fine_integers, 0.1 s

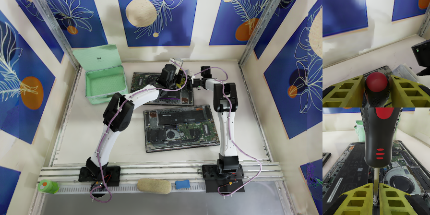R 527 -114 57, 8 99 -14, 100 -8 -3, 5. L 536 -110 179, 83 -45 -32, -48 -88 0, 30. Camera -164 -9 951, 50 0 -86, -2 -100 -1
52703,-11384,5735,-13875,-12443,-11720,520,53592,-11047,17916,22695,-5830,16321,3025

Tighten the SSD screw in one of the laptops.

52553,-11404,5747,-13821,-12580,-11721,316,52584,-11253,16773,21116,-9005,14417,0
